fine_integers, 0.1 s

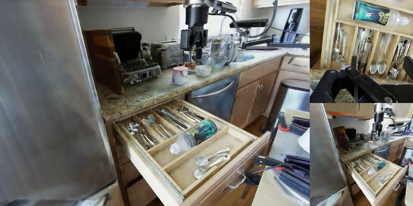R 435 127 216, -3 4 -100, 2 100 4, 75. Camera 152 650 340, 61 -65 -46, -74 -67 -4
43491,12691,21561,-252,-31150,-670,7477

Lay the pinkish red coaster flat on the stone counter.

47415,9429,19511,1397,-31771,2846,5604
